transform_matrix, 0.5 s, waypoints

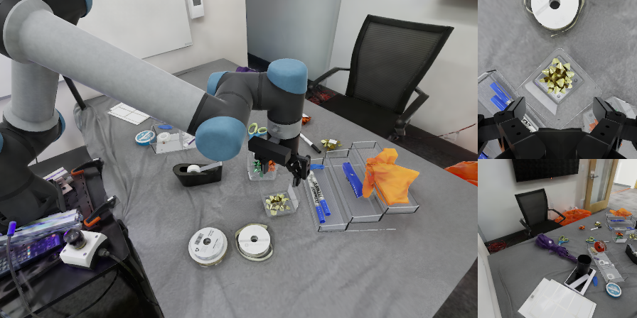R 601 -400 122, 0 0 -100, -34 94 0, 83. Camera 273 -731 613, 39 63 -67, 82 -57 -6
matrix: -0.940 -0.342 0.001 0.601 -0.342 0.940 0.001 -0.400 -0.001 0.001 -1.000 0.122; gripper: 0.083

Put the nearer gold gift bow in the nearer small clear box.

done
